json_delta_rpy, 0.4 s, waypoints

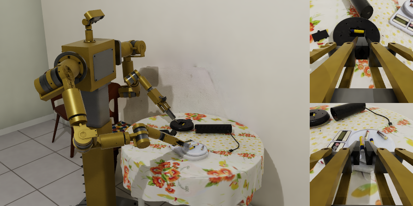R 561 -93 61, 42 74 -52, 87 -48 2, 10. L 393 229 75, 71 -11 -69, -7 -99 8, 0. Camera 929 -1620 875, -32 88 -34, 94 34 0

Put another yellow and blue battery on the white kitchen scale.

{"right": {"position": {"x": -0.8, "y": -1.1, "z": -7.7}, "rotation": {"roll": 0.5, "pitch": 0.1, "yaw": -0.6}, "grip": 0.27}, "left": {"position": {"x": 0.0, "y": 0.1, "z": 0.0}}}
